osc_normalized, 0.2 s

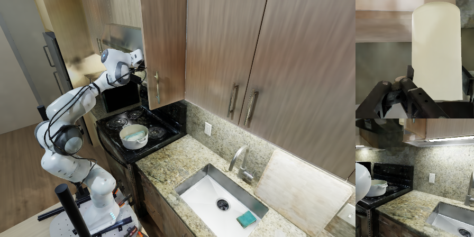R 544 175 772, 91 9 -39, -9 100 4, 61. Camera -61 -755 1108, 54 64 -54, 77 -64 0

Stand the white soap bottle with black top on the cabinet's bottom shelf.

[0.004, -0.001, -0.009, 0.000, 0.000, 0.000, 0.52]
